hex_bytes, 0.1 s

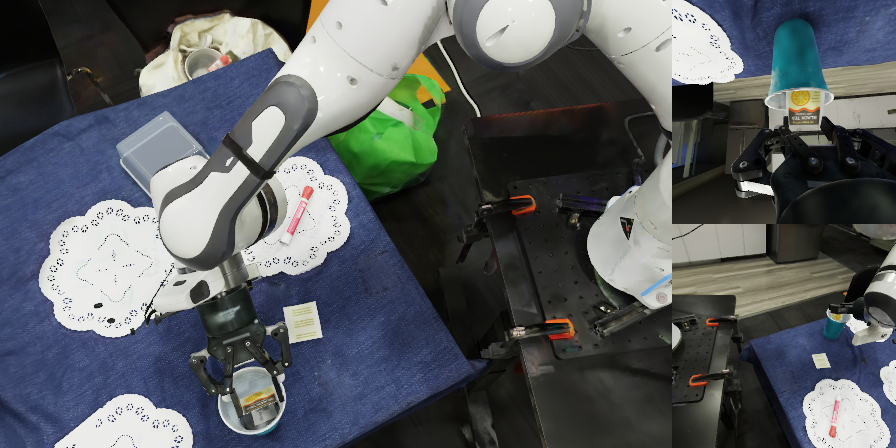R -107 942 165, 31 53 -79, 94 -3 34, 56. Camera 1090, 0 91 42, 100 0 0

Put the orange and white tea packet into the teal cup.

7FF7FB8008017FE80BD37
